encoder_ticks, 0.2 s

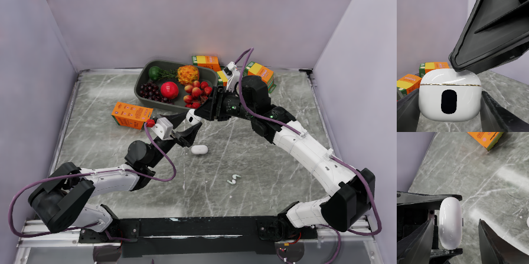R joints 33 78 72 -16 -20 34, 300 -13 302, 53 77 -35, 49 -62 -62, 45. L joints -44 80 27 76 4 -2, 283 19 278, 62 -68 40, -74 -67 2, 54. Camera -191 15 961, 53 -2 -85, -2 -100 1
2420,2939,2870,1862,1816,2434,45,1544,2958,2351,2912,2092,2023,54

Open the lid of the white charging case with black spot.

2432,2934,2854,1904,1834,2442,45,1544,2958,2351,2912,2092,2023,13
